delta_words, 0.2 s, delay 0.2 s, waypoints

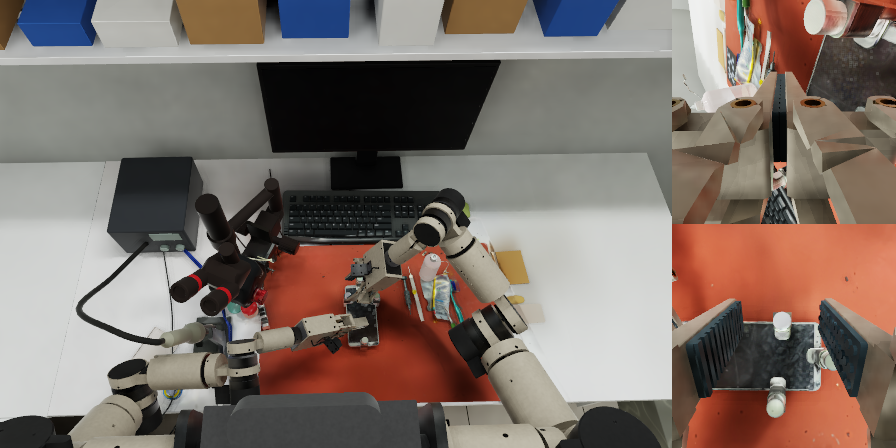R 49 1070 379, -42 91 -3, -7 0 100, 43. L 72 1107 306, 78 54 30, -50 84 -22, 0. Camera 1190, 1 89 46, 100 -1 0

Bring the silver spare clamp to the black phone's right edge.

R up 3 away 1 tipleft 1 open 1 L up 1 tipaway 0 open 1
